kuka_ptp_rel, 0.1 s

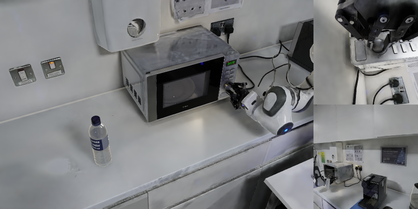R joints 18 6 28 -150 -132 111 78, 499 283 88, 100 2 -10, 10 -14 99, 30. Camera -357 1013 877, 71 -31 -63, -40 -92 -1

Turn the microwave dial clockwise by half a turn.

PTP_REL {A1 -0.18, A2 -0.02, A3 0.17, A4 0.00, A5 0.06, A6 0.08, A7 0.09}
GRIP(44.1)
